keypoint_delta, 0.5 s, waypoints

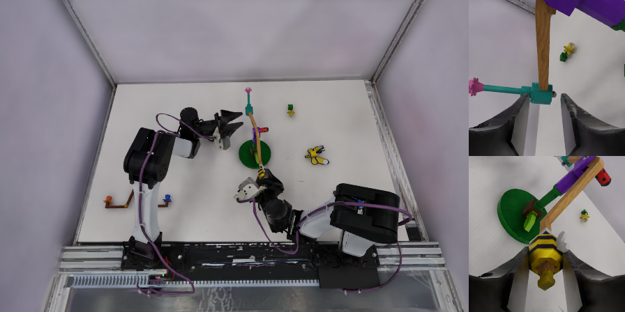R 68 855 392, -32 10 94, 68 -67 30, 34. L -7 841 608, 99 1 16, 7 88 -48, 33. Camera 968, -3 88 48, 100 3 0

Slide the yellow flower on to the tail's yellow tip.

R499502504525475510478521489 L529498502500500501500500501
